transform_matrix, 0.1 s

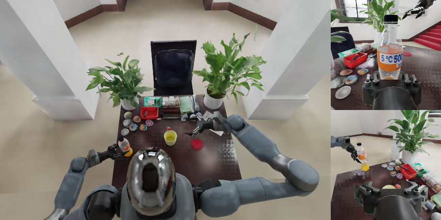R 433 -177 302, 28 79 -54, 93 -36 -4, 102. L 375 218 146, 45 -83 -35, -88 -48 1, 57. Camera -92 -40 1299, 55 -1 -84, -5 -100 -2
right matrix: 0.228 0.932 0.282 0.433 0.495 -0.361 0.791 -0.177 0.839 -0.041 -0.543 0.302; gripper: 0.102
left matrix: 0.170 -0.879 0.446 0.375 -0.302 -0.477 -0.825 0.218 0.938 0.006 -0.346 0.146; gripper: 0.057

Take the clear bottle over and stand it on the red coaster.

right matrix: 0.192 0.943 0.271 0.420 0.469 -0.331 0.819 -0.155 0.862 -0.031 -0.506 0.319; gripper: 0.103
left matrix: 0.163 -0.880 0.446 0.375 -0.303 -0.475 -0.826 0.218 0.939 0.000 -0.345 0.157; gripper: 0.035
